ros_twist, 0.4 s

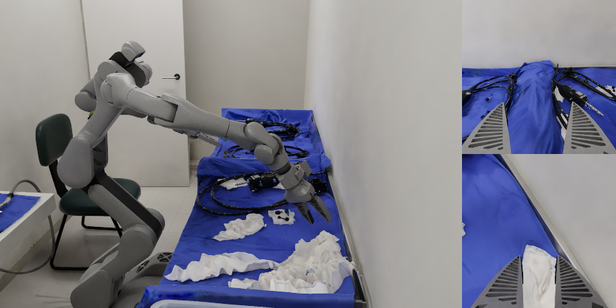R 763 -352 103, 55 13 -82, 73 -54 41, 64. L 342 260 182, 93 -1 -36, -1 -100 0, 119. Camera 577 -1711 835, -9 94 -34, 100 9 0

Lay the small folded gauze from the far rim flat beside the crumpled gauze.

right_twist: {linear: {x: -0.020, y: -0.007, z: -0.016}, angular: {x: 0.03, y: -0.06, z: -0.03}}
right_gripper: {position: 0.066}
left_twist: {linear: {x: 0.000, y: 0.000, z: 0.000}, angular: {x: 0.00, y: 0.00, z: 0.00}}
left_gripper: {position: 0.119}
